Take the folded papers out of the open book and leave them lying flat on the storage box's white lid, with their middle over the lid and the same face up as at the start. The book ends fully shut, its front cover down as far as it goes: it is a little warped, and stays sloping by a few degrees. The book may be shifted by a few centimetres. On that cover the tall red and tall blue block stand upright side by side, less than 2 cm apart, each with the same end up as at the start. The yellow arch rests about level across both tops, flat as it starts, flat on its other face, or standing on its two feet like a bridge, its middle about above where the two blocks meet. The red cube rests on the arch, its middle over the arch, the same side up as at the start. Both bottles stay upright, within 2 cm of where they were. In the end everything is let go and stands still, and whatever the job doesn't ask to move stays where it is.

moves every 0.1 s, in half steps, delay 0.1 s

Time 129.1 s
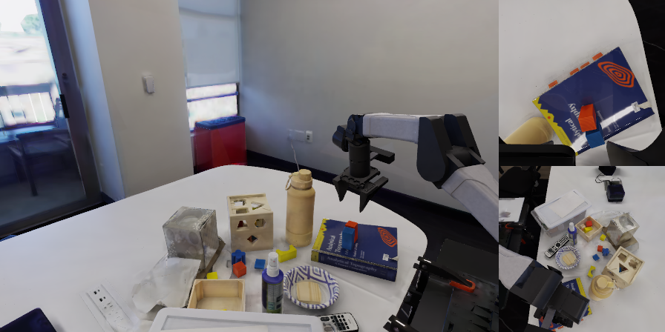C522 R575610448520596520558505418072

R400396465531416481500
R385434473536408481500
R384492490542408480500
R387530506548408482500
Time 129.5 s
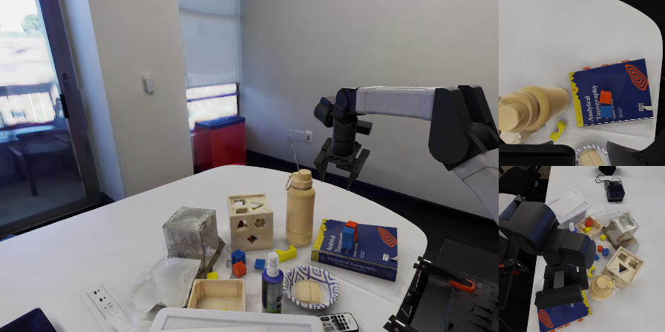C522 R558593440513590542586511450072

R392570518550414486500
R392590528552418490500
R394596535553424495500
R393594536552428499500
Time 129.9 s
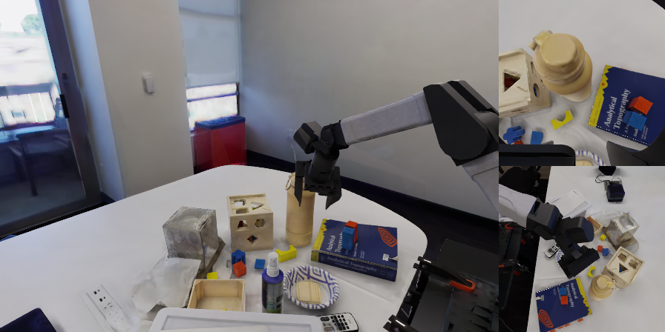C522 R542608435498581559600507493072

R407598538547436499500
R426618527538442498500
R458622517527454496500
R478614511519462495500
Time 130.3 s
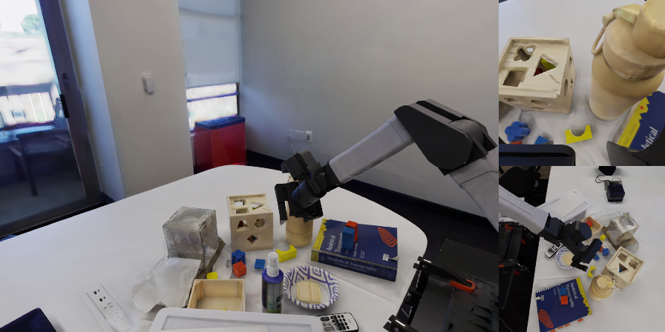C522 R530624438480567571597504524072

R486590511515470497500
R488572511514474499500
R492554509511480499500
R497546503507484498500
